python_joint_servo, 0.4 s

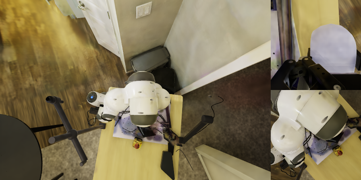R joints 64 -7 35 -167 16 156 93, -32 315 50, -2 -8 -100, 15 99 -8, 68. Camera -108 66 1208, 19 3 -98, 13 -99 0
arm.servo_j([1.111, -0.119, 0.617, -2.921, 0.280, 2.730, 1.629])
arm.gripper.move(0.068)

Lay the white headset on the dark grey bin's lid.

arm.servo_j([1.178, -0.343, 0.571, -2.918, 0.370, 2.538, 1.555])
arm.gripper.move(0.028)
